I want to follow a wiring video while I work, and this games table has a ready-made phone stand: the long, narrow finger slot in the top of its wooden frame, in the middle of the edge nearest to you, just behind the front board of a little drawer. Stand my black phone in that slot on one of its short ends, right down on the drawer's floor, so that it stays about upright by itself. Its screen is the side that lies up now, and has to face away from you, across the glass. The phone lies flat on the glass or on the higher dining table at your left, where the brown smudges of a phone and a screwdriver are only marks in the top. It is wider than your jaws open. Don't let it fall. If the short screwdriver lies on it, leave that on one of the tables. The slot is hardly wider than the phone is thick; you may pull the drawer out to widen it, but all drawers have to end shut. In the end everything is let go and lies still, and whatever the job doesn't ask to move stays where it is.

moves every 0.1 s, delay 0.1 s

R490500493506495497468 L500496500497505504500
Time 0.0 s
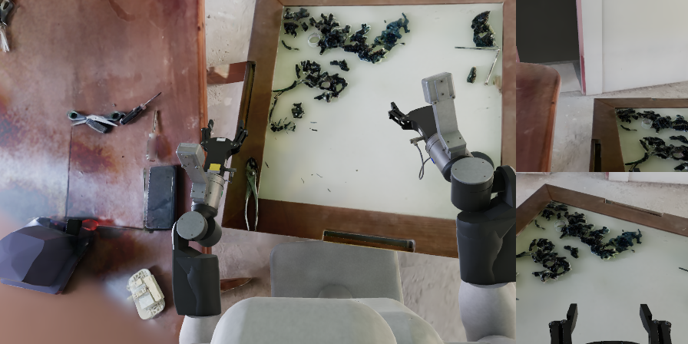C573 R541701335480556580597500524070e569696210 L436700328510525596599500490071e432693184

R481500487512490495468 L501492500494509507500
R475507479511487494480 L495486501494510509500
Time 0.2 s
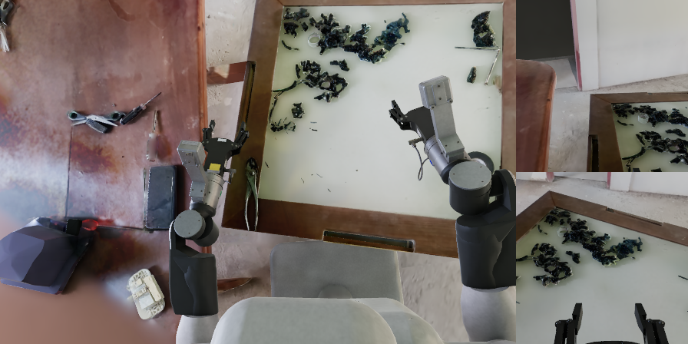C573 R538699334478550584596495528051e571695207 L437700328514530594599502485071e429693185

R476508478511487493500 L494487500493511508500
R476507479512487493500 L487490499493511508500
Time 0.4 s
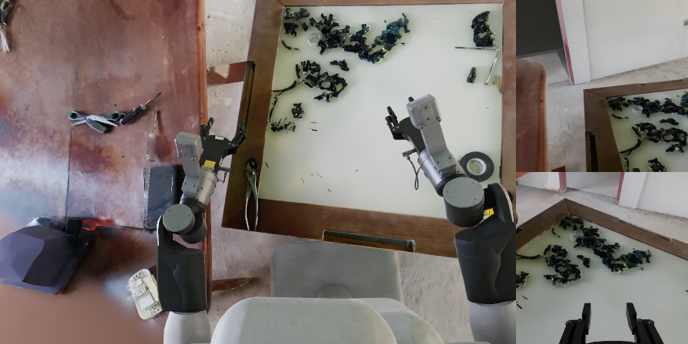C573 R534699331472543586593488536039e575693200 L437698327520536591597506477071e422692187

R476507479512488493500 L482492498493511507500
R476508479511488493500 L478496497492511507500
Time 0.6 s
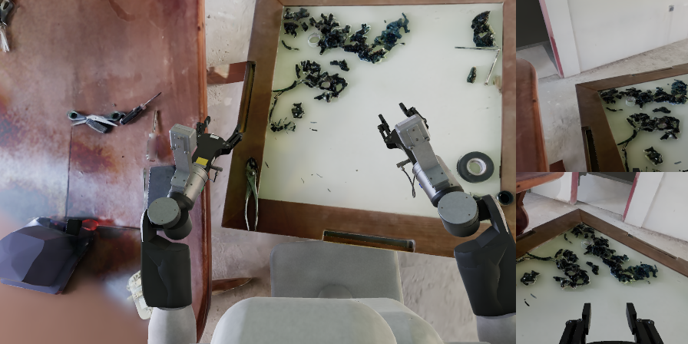C573 R529699327466535587588480542039e579690195 L435697326526543587594509468071e414690190

R476508479511488494500 L476498496491511507500
R477507480512488494500 L475498496491510506500
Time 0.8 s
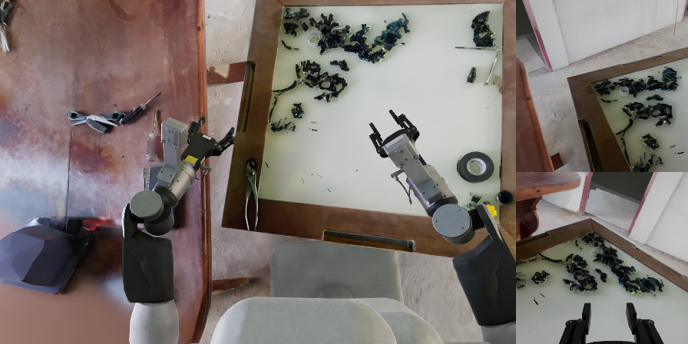C573 R524699323460528587583472548039e583687192 L431697325531549581591510459071e406686193

R477508480512488493500 L475498497492510506500
R477507481512488493500 L475499497491511506500
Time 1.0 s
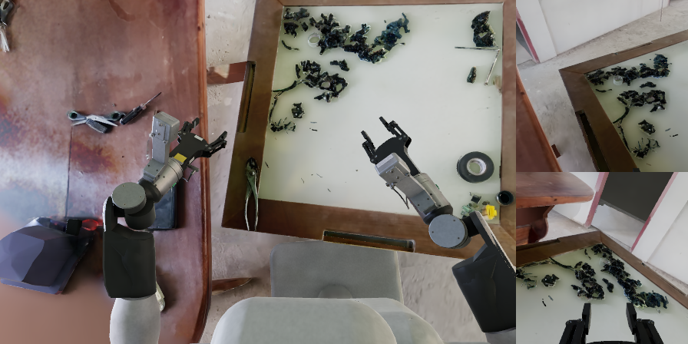C573 R519700319453521586578463551039e585685190 L427697324536556575587510451071e398682196

R477506481512488493500 L475499496491511507500
R477506481512488493500 L474498496492510507500
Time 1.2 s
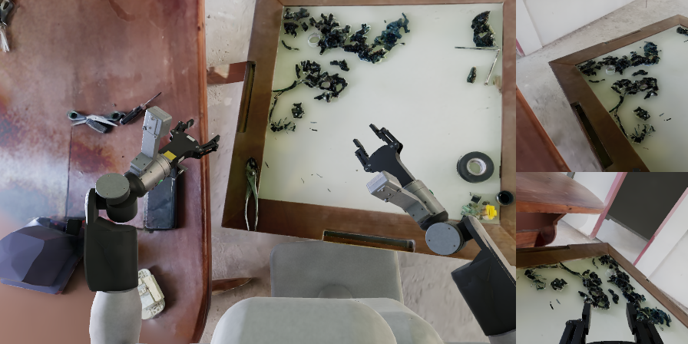C573 R514700316447515583571454554039e588683190 L423697322540562568582510443071e391676199

R477506482512488494500 L477500494492511507500
R477506482512488494500 L477501492492511507500
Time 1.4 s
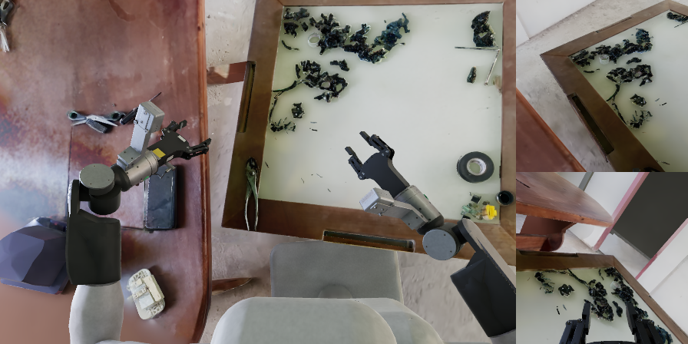C573 R510701312440510579564446555039e590682190 L418697321542568560576510436071e385669201

R477505483513488494500 L477501491492511507500
R477505483513488494500 L476501490492511508500
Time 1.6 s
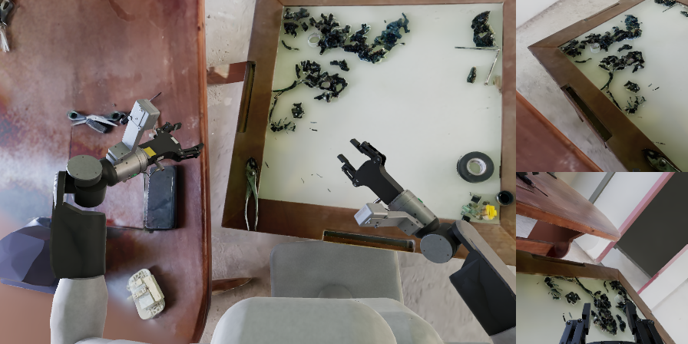C573 R505701308434505575557438554039e591682192 L414697319544573552570509429071e380662203

R477505484513488493500 L475501489493511509500
R477505484513488493500 L475501488493510509500
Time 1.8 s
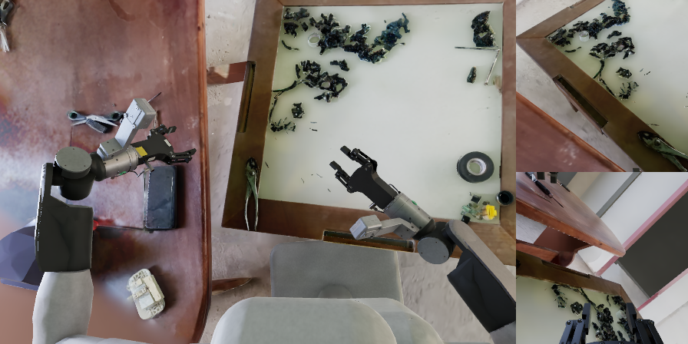C573 R500702304427500569549431553039e591682194 L410697316544578544563508423071e377656205

R477505484513488494500 L476502486493510509500e487462506
R477505483513488494500 L476502485494511509500e488462504
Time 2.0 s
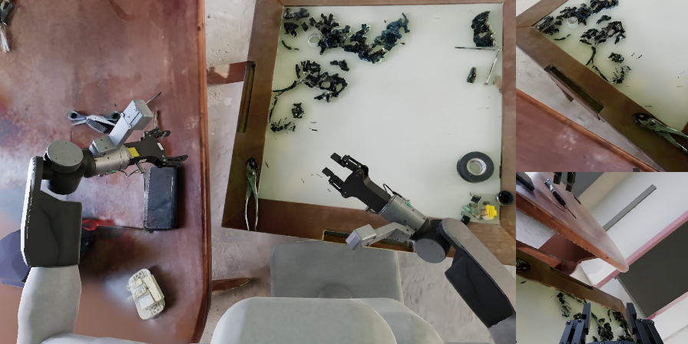C573 R495703300421497562541423549039e592683196 L406698313542583537557507418071e374650207

R477505484513488494500 L474503482494511510500
R478505484513488494500 L475503482495510510500
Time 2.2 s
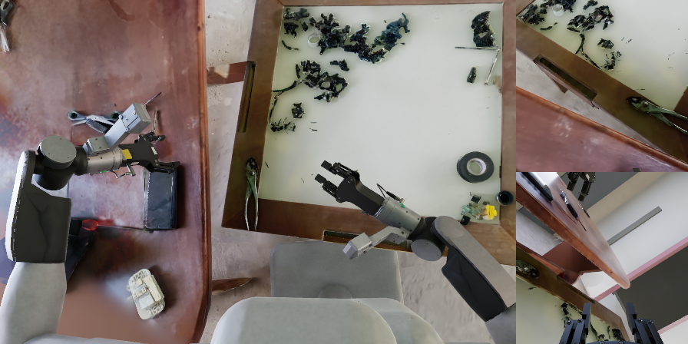C573 R490704296416495554533417545039e591684199 L401698309540587529549507413071e372643208

R478505484513488494500 L477502481495511509500
R477504484513488495500 L477503479495511510500e496477498
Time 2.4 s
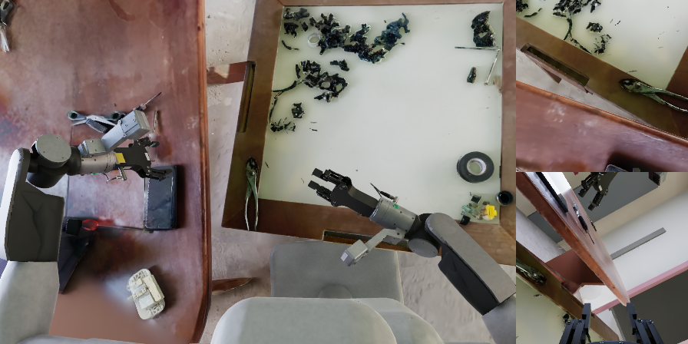C573 R486705292411494546526412539039e591685202 L396699305536591523541506409071e371639208

R476503484514488495500 L477503479496510510500e496474496
R476504485514488494500 L475503478496511511500
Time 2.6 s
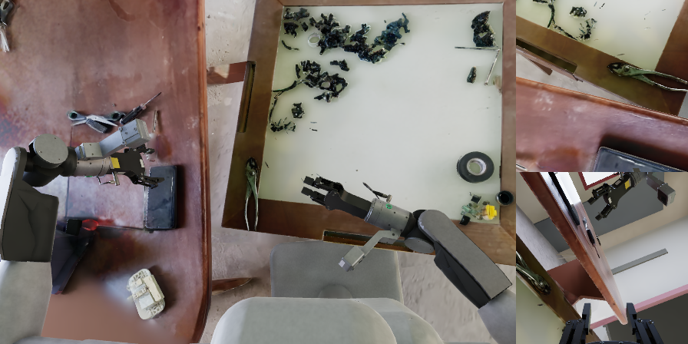C573 R481706289407494537519407532039e590686205 L392700301531594517533506406071e371635208

R476503485513488494500 L477504477496512511500
R478502486512489495500 L480503479496510509500
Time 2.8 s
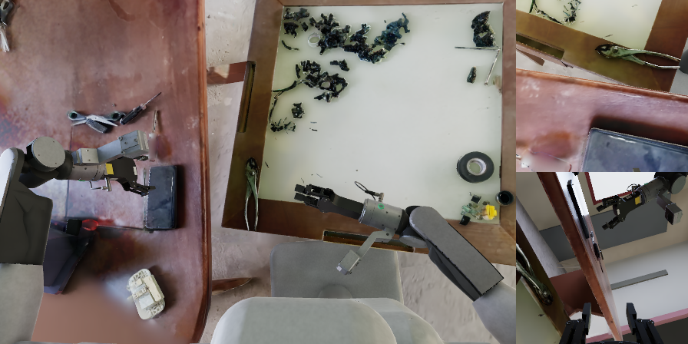C573 R476707285404495528512404523039e589688208 L387701296525596512525505403071e370631206

R482502488511491496500 L483502482496508508500
R485502490508492497500 L486502485497507507500
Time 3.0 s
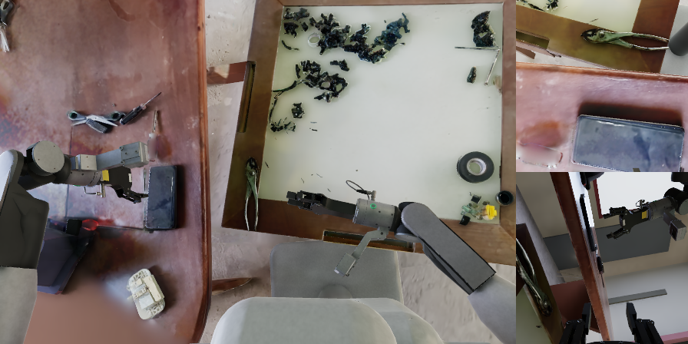C573 R472708282402496520507401515039e588688211 L383701292520598508518505402071e370627205

R491500495504496499500 L492501491498505504500
R493500496504497499500 L493502492498504503500
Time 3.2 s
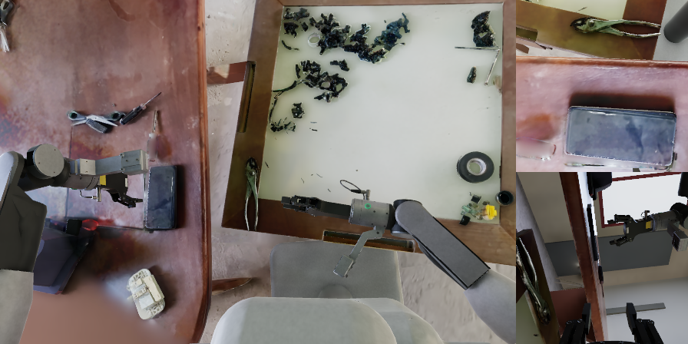C573 R470708280401497515505401511039e587689214 L381702290516599506514504401071e370625204

R493502494505496498500 L493502492498504503500
R492501495504496498500 L493501492498503503500
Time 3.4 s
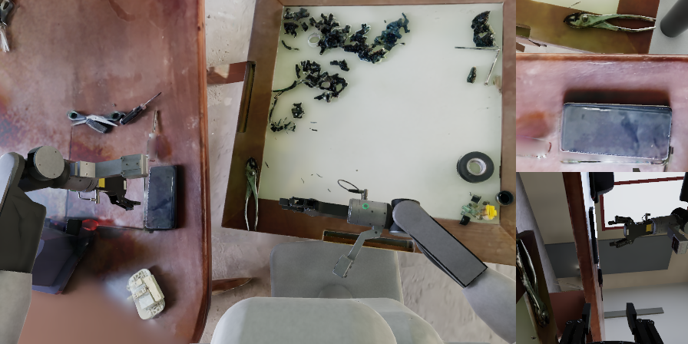C573 R469709279401497513504400508039e587689215 L380702288514599505511503401071e370624204

R493500496503497499500 L494501493498503503500
R494501496503497499500 L495501494498503503500
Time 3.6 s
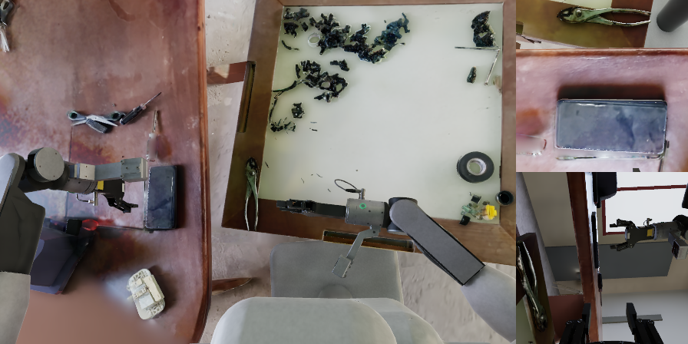C573 R467709278401498511502400505039e586689216 L378702287512599503509502400071e370623204

R494501495503497499500 L495501494498503502500
R494501496504497499500 L495501494498503502500
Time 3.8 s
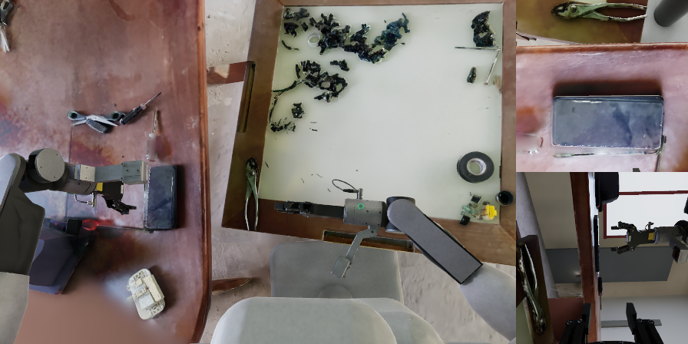C573 R466709277400499509501400503039e586690217 L378702286510599502507501400071e370622204

R495500496503497499500 L495501495499502502500
R497500499 L497500497e501490500
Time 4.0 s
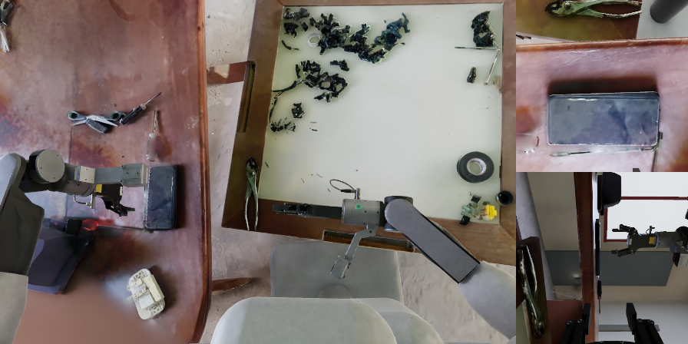C573 R465709276400499507501400501039e586690218 L377703285509600501505501400071e370621204

hold
hold
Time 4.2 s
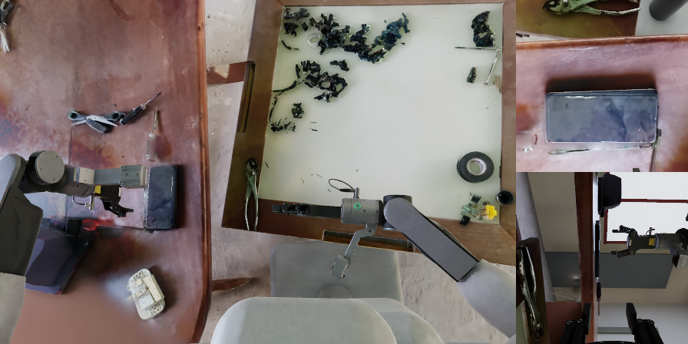C573 R465709276400499506501400500039e586690218 L376703284509600501505500400071e370619203

hold
hold
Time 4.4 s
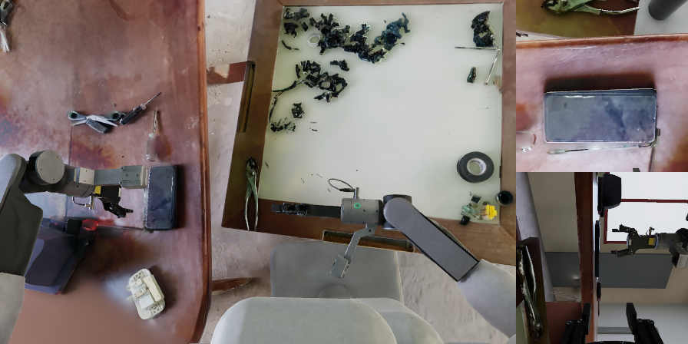C573 R465709276400500506500400500039e586690218 L376703284508600501504500400071e370619204

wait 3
L499511503
L498520505
L500523504
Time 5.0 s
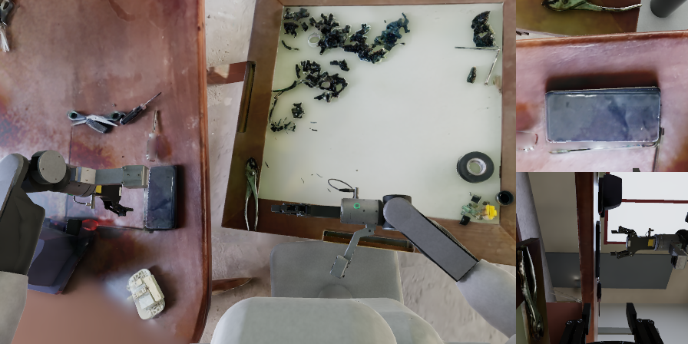C573 R465709276400500506500400500039e585690218 L375705285508600501504501400071e370622204

L501512503
L500509501
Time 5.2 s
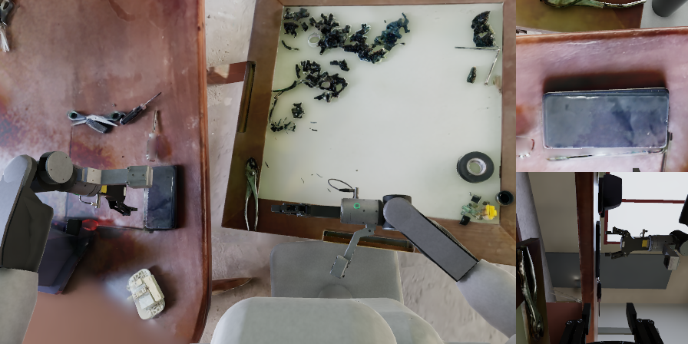C573 R465709276400500506500400500039e585690218 L376709286508600501504501400071e370627205

L499511500
L500512499
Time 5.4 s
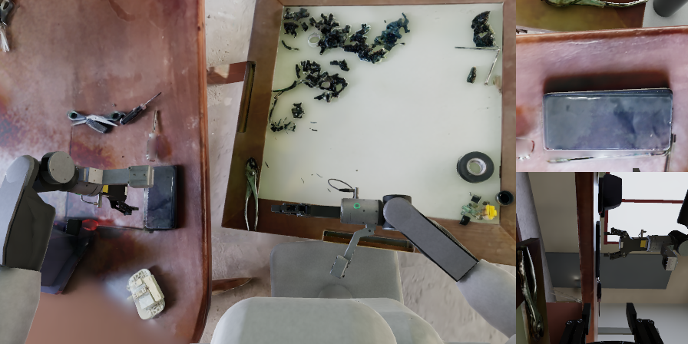C573 R465709276400500506500400500039e585690218 L375710286508600501504501400071e370628205

L500508499
L500507498
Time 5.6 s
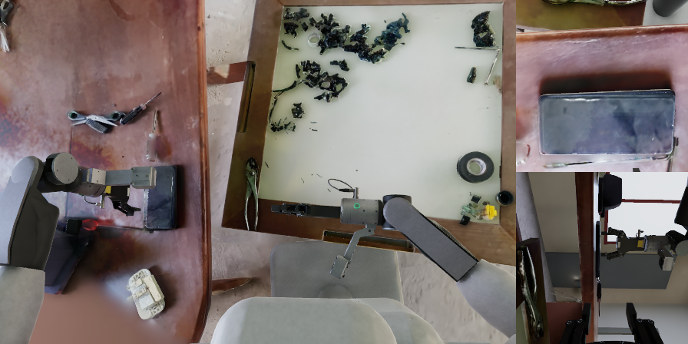C573 R465709276400500506500400500039e585690218 L376712286509600501504501400071e370630205

L500508497
L500506496
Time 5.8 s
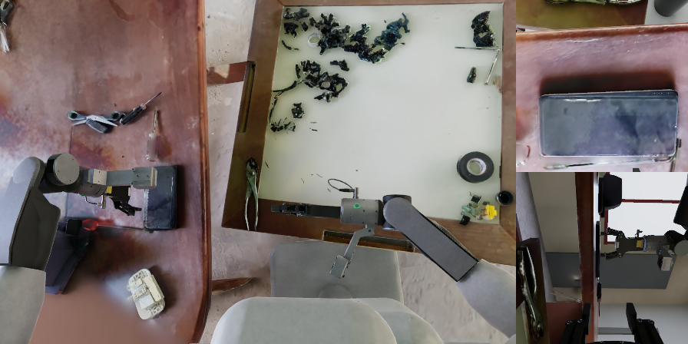C573 R465709276400500506500400500039e585690218 L376713286509600501504501400071e370630205

L501506496
L501507495
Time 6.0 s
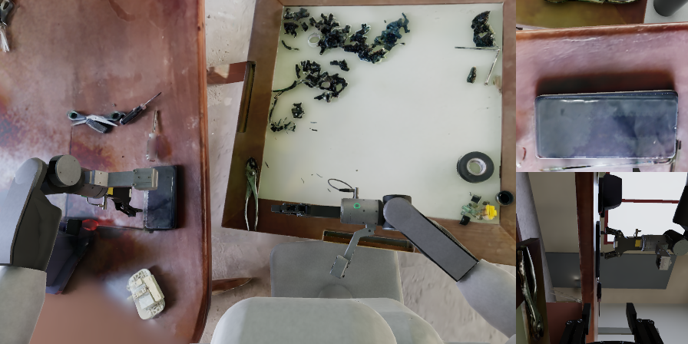C573 R465709276400500506500400500039e585690218 L376714286509600501504501400071e370630205

L501506495
L500503497
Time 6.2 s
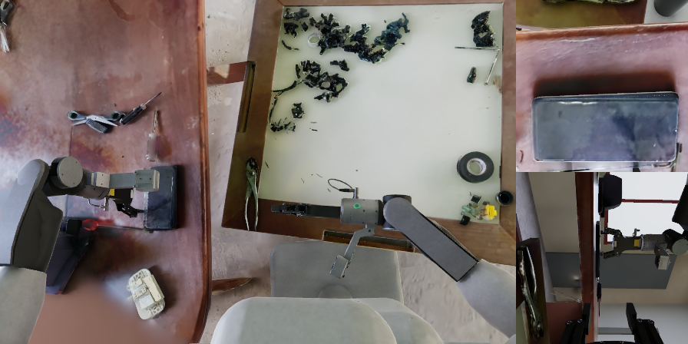C573 R465709276400500506500400500039e585690218 L376715285509600501504501400071e370629205

L500502498
L500501499
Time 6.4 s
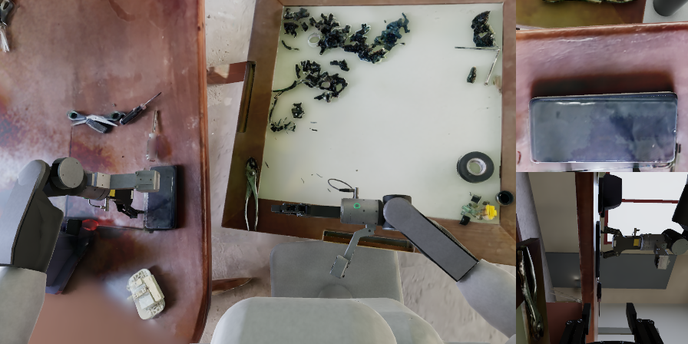C573 R465709276400500506500400500039e585690218 L376716285509600501504501400071e370629205

L500501498
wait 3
L500503499
L501505498
L501504498
L500504497
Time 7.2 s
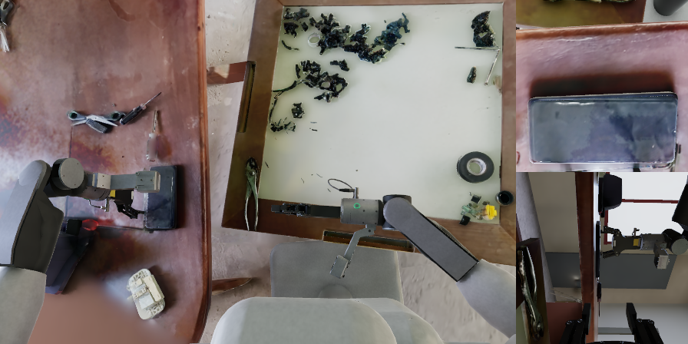C573 R465709276400500506500400500039e585690218 L376716285508600501504501400071e370628205

L501504497
L501504497
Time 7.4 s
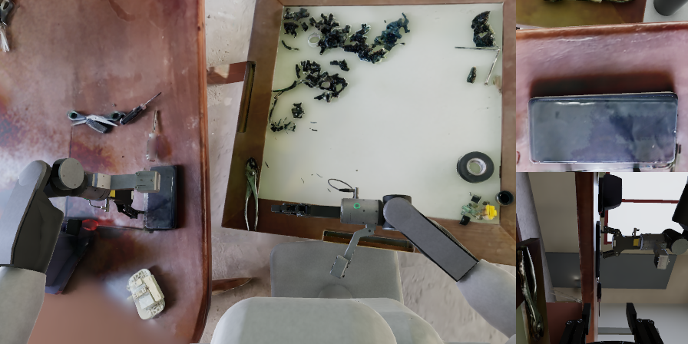C573 R465709276400500506500400500039e585690218 L376716285508600501504501400071e370628205

L501504497
L501504497
L501504497
L501504497
L501504497
L501504497
L501504497
L501504497
L501504497
R494501501 L500499500
R489502502 L500494502
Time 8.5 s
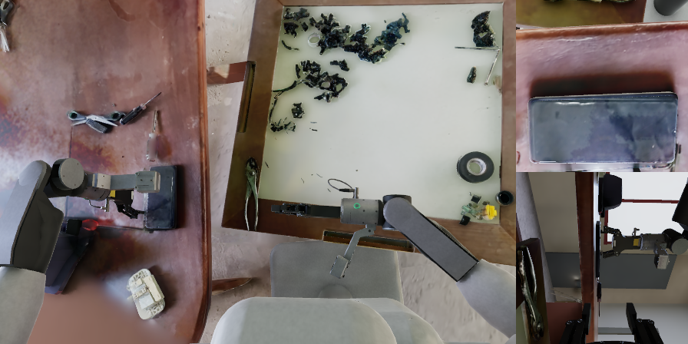C573 R464709276400500505500400500039e585690219 L376716285508600501504501400071e370628205

R486502502 L506494503
R486502503 L511496504
